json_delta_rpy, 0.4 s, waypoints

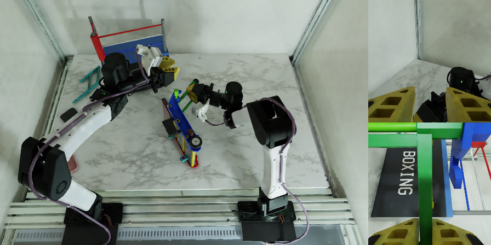R 438 -37 146, 38 93 -2, 1 1 100, 10. L 374 16 354, 43 -90 -2, -90 -43 1, 27. Camera -170 -5 946, 50 -1 -87, -1 -100 1

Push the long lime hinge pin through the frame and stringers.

{"right": {"position": {"x": 0.1, "y": -0.1, "z": -0.1}, "grip": 0.00}, "left": {"position": {"x": 0.9, "y": -0.3, "z": -57.3}, "rotation": {"roll": 21.4, "pitch": 12.5, "yaw": 10.5}, "grip": 0.00}}
